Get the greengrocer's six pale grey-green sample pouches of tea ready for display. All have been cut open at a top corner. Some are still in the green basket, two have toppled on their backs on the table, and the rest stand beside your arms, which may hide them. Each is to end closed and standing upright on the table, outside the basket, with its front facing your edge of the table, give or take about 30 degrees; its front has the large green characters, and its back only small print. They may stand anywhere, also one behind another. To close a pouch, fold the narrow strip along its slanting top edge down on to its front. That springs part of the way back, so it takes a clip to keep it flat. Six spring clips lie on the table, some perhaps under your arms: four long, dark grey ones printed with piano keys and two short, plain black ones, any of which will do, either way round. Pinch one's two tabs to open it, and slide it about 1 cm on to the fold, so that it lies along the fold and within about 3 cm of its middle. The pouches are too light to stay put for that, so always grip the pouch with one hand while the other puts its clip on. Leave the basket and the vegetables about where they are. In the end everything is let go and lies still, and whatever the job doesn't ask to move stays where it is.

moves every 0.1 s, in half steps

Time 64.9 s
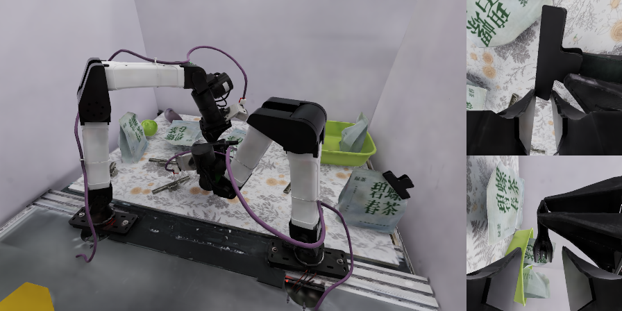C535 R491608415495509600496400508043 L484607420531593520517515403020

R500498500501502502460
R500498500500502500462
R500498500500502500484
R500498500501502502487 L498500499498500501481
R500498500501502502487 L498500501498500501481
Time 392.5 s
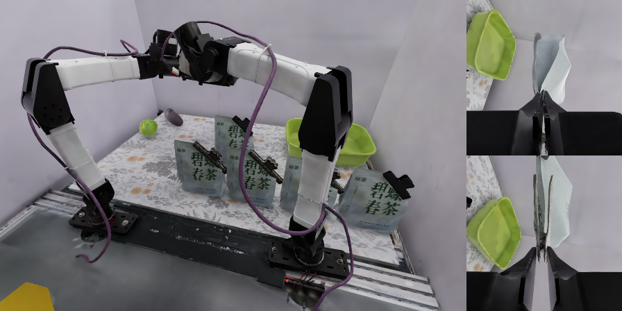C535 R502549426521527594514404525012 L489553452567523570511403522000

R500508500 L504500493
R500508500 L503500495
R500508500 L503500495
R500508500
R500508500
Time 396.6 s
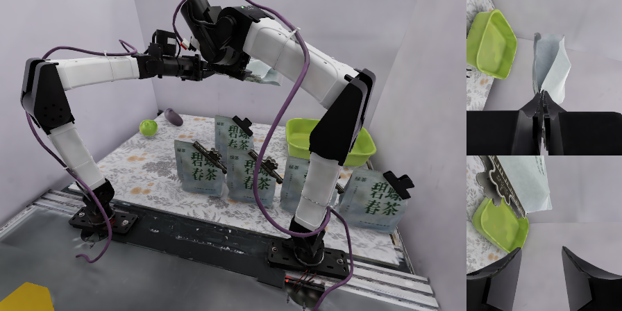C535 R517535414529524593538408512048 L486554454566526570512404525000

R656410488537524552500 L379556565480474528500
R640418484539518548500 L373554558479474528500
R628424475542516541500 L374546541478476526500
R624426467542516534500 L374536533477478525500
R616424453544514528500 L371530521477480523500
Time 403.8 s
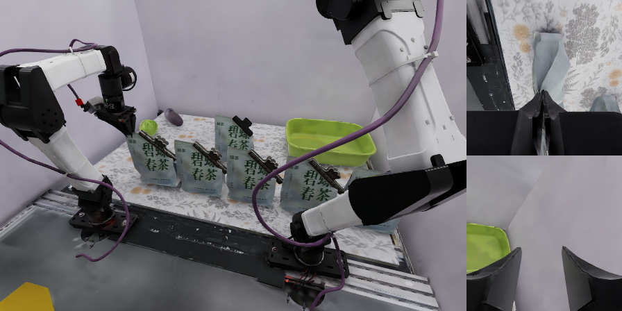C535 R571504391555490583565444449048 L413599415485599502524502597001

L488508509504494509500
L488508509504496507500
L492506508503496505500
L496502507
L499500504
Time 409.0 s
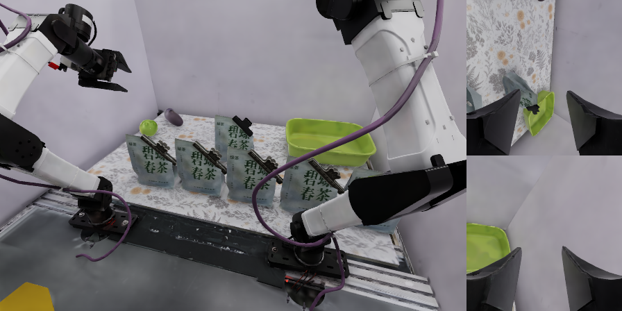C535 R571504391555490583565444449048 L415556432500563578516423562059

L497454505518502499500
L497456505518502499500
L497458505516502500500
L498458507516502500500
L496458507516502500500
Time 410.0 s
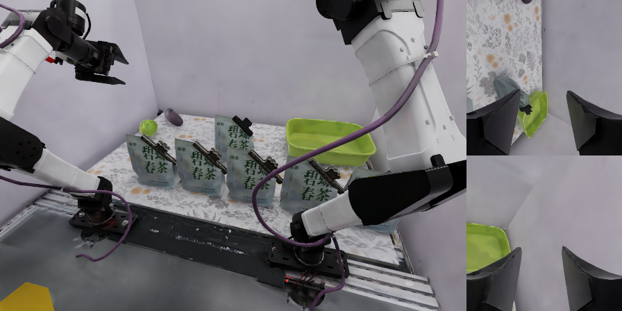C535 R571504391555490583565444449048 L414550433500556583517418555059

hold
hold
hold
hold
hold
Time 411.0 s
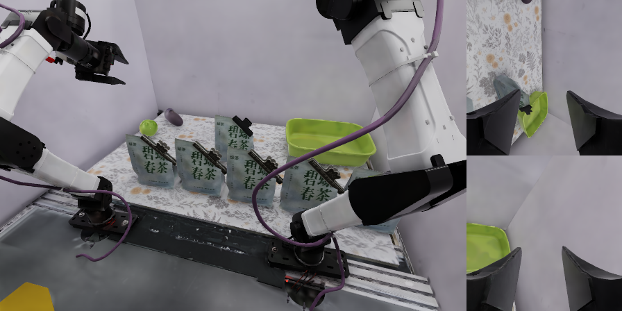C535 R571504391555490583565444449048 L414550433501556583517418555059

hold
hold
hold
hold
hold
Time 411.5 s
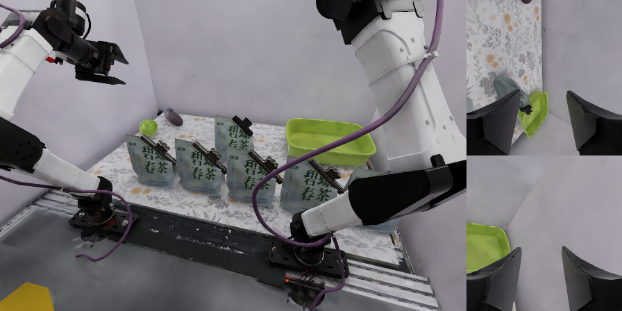C535 R571504391555490583565444449048 L414550433500556583517418555059

done
